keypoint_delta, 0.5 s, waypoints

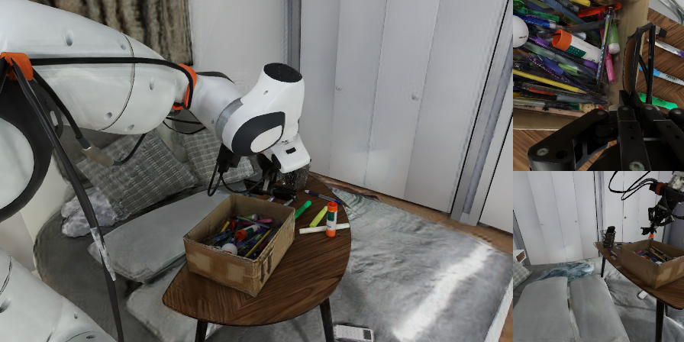R 10 411 698, -9 91 40, 28 -36 89, 5. Camera 590, -2 45 89, 100 5 0

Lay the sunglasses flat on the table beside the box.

R622522401439468531417462518
